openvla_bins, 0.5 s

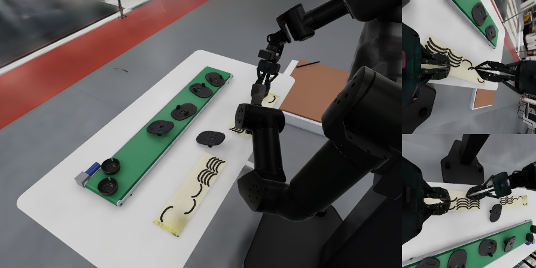R 246 -150 1164, -25 90 36, -84 -39 38, 4. L 216 -51 1136, 16 -1 99, 97 16 -16, 0. Camera 799, 0 -70 -72

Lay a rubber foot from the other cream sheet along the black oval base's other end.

128 128 128 128 128 128 0 128 128 128 128 128 128 0
